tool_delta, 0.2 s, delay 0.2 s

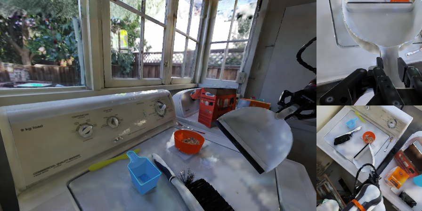R 488 134 462, -75 66 -5, -49 -49 72, 28. Camera 339, 2 27 96, 100 -7 0

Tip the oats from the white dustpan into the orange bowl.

R453461501524507538473
